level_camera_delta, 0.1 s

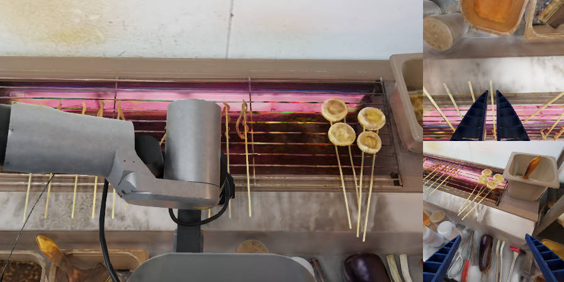R 405 753 229, -33 59 74, 91 1 40, 102. L -1 861 351, -1 98 21, -100 -1 -1, 12. Camera 1043, 3 88 47, 100 -4 0

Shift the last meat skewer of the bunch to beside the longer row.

L489472500500504499499
